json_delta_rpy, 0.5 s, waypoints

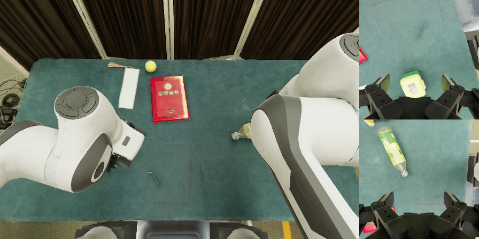R 335 -256 313, 2 0 -100, -100 3 -2, 85. L 293 154 212, -1 1 -100, -92 40 1, 85. Camera 138 -16 854, 38 0 -93, 2 -100 1

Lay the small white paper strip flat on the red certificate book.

{"left": {"position": {"x": -46.2, "y": -103.0, "z": -149.3}, "rotation": {"roll": -0.9, "pitch": -0.7, "yaw": -34.4}}}
